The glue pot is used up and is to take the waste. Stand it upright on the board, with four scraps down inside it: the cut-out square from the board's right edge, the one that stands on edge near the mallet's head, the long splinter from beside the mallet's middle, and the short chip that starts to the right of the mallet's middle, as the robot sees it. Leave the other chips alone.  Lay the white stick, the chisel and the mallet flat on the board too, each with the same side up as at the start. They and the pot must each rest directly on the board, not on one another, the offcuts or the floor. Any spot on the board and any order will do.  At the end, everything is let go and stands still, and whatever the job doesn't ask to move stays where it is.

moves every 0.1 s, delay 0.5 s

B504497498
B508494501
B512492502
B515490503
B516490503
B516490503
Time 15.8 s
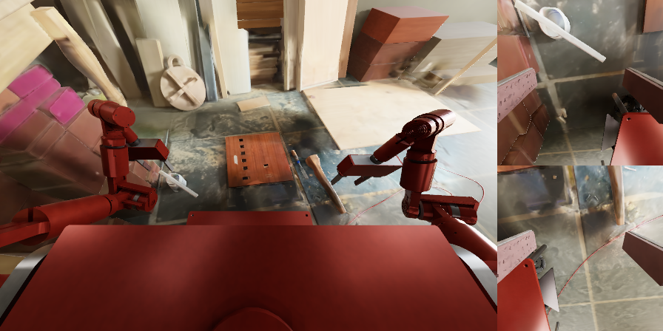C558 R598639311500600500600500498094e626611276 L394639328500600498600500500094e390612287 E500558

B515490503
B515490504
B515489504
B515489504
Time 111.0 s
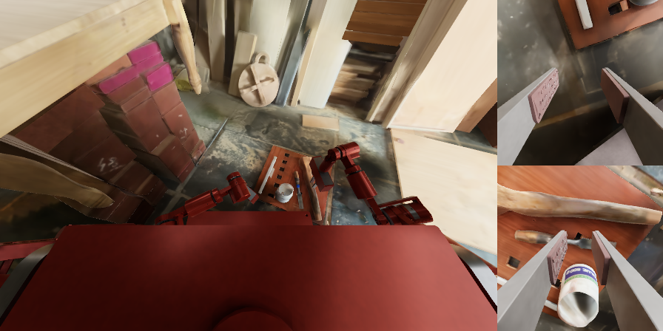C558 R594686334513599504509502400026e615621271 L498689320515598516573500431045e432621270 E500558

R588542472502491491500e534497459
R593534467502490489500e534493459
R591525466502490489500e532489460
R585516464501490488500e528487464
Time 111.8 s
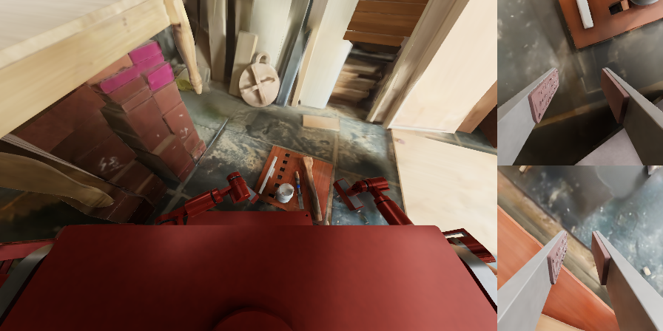C558 R648716319528595514532505406026e637621245 L498689320515598516572500431045e432621270 E500558

hold
hold
hold
hold
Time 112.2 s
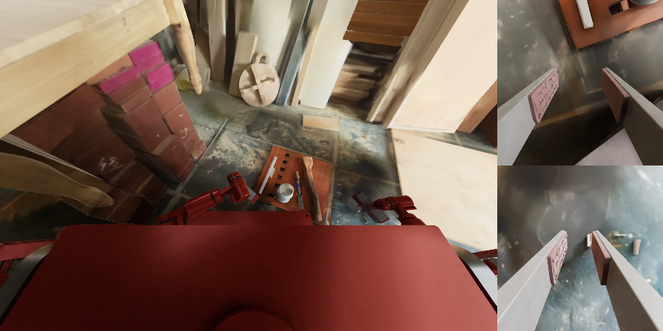C558 R677719307539590519544500410026e646616234 L498689320515598516572500431045e432621270 E500558

R500506500
R500512500500499500500
R499513500
R499513500500499500500
R500513500
R500511500500499500500
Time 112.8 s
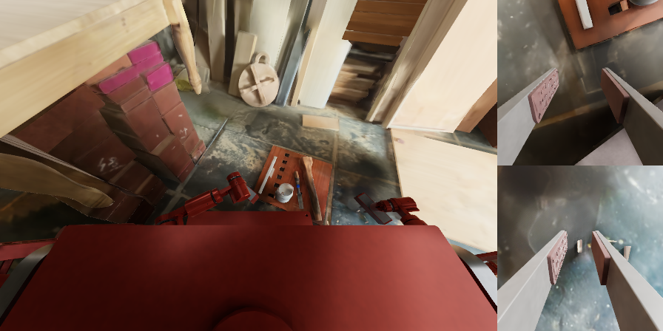C558 R678720306540590519545499411026e647616233 L498689320515598516572500431045e432621270 E500558

R500506500
R499504500
R499506500
R500504500500499500474
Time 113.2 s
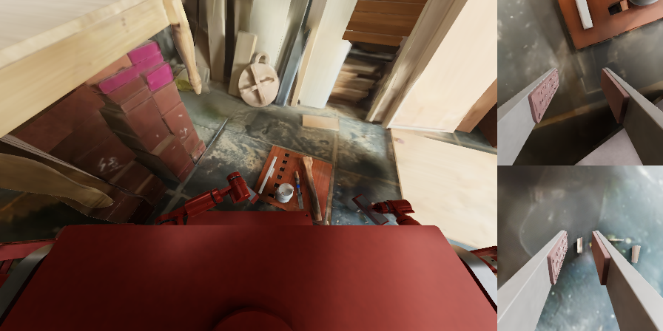C558 R678725306540590520546499411026e644617235 L498689320515598516572500431045e432621270 E500558

R500501501500499500474
R500500500500500500490
hold
hold
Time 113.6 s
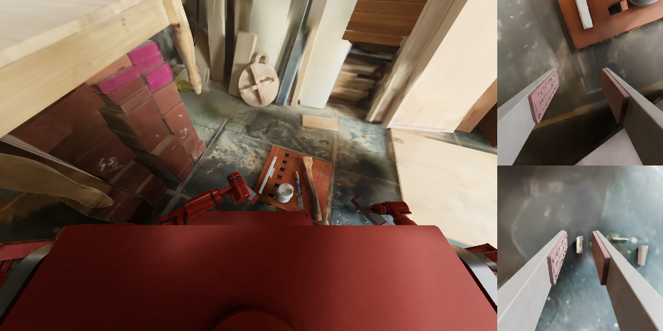C558 R678728306540590520547499412026e643618236 L498689320515598516572500431045e432621270 E500558

hold
R500494500
R500488500
R500486500
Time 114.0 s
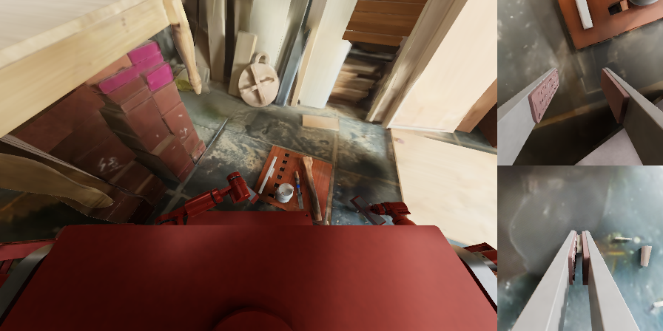C558 R678729306539590521547499412005e643618237 L498689320515598516572500431045e432621270 E500558

R501486500
R501486499
R500487500
R500493499
R501498499
hold
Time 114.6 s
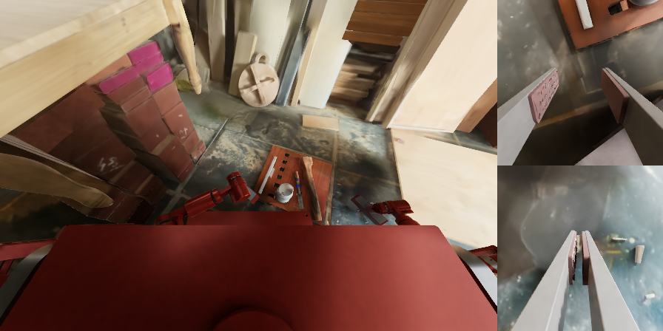C558 R678725307539590521548499412005e645617235 L498689320515598516572500431045e432621270 E500558

hold
hold
R494500502e499501501
R477501508499499503496e494504506
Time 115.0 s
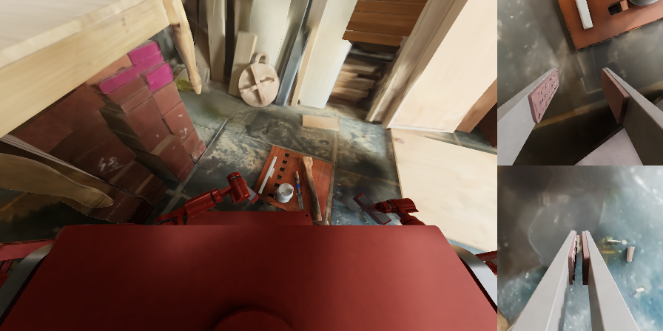C558 R678720306539590521548499412005e647616233 L498689320515598516572500431045e432621270 E500558

R457500516497498506496e489508513
R437498522496497508496e484510520
R422493526495495509496e480511524
R411485526494493510496e476511528
R406477526494491509496e473510531
R406469523494489508496e471508534
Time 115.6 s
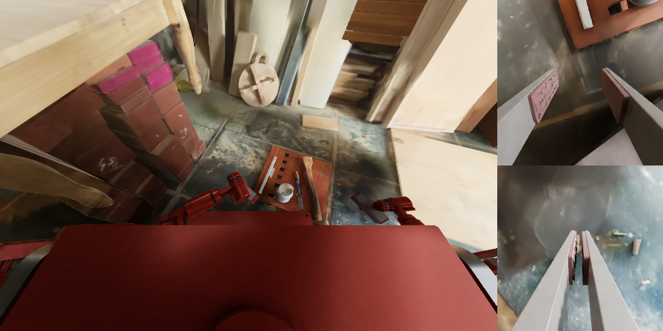C558 R674721307538590520548499412005e646616234 L498689320515598516572500431045e432621270 E500558

R409463518495489508496e470505534
R417458513495488506496e471502533
R428458507495488504496e472499532
R440460503496489503496e474498528
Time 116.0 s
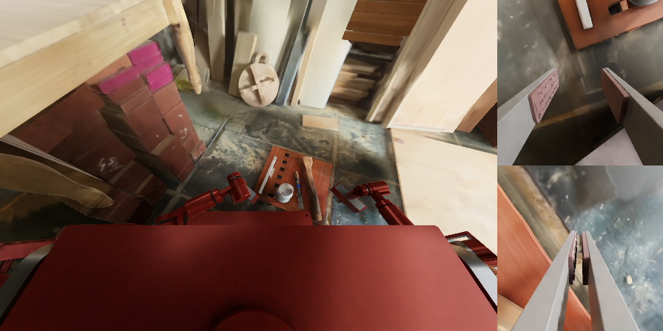C558 R637716319522596514555499417005e636621246 L498689320515598516572500431045e432621270 E500558

R453465501498490502496e478497522
R468473499498492500496e484497517
R483484499499496500496e490497510
R493494500e497499503
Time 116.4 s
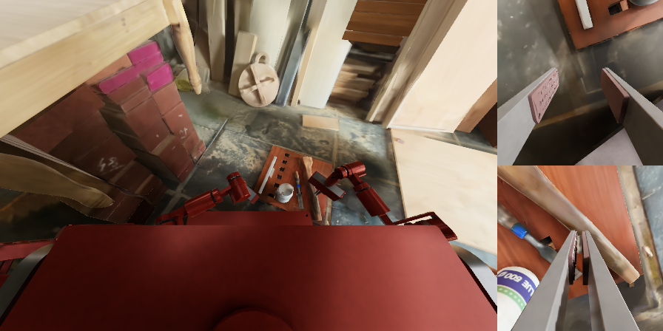C558 R600700326511599509569499427005e624623260 L498689320515598516572500431045e432621270 E500558

hold
hold
hold
hold
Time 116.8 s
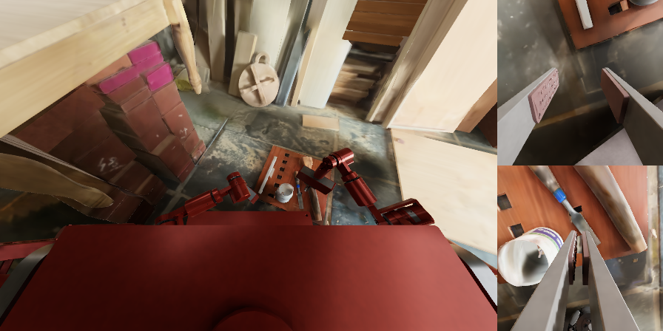C558 R582687327508600506578498437005e616622269 L498689320515598516573500431045e432621270 E500558

R493502502499499500496e495499504
R475506507498497502496e482498511
R456509511497495504496e469497517
R447510510496494504496e462494520
R450508507497494504496e464493517
R468505504498496502496e477495510
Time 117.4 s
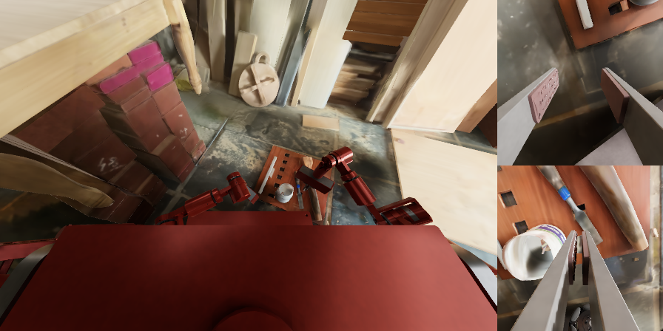C558 R581686327507600506578498438005e614622270 L498689320515598516572500431045e432621270 E500558

R486501502e490497505
R497499501
hold
hold
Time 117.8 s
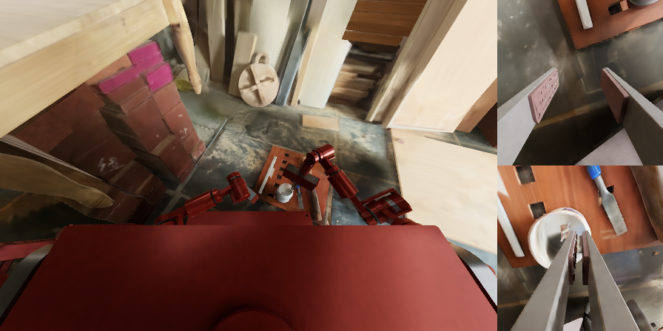C558 R563690330502600501582499443005e603621276 L498689320515598516573500431045e432621270 E500558

hold
R500507501e499500499
R498524502e495502497
R497540502e491503496
